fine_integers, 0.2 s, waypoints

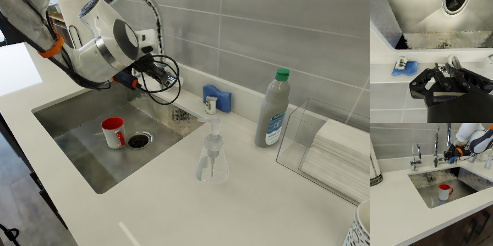R 717 77 88, 58 -5 -81, 9 100 0, 26. Camera 221 -470 463, 58 53 -61, 65 -76 -4
71704,7697,8770,1127,25156,-300,2561

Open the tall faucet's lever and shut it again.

71487,7452,9157,1012,25140,-292,2
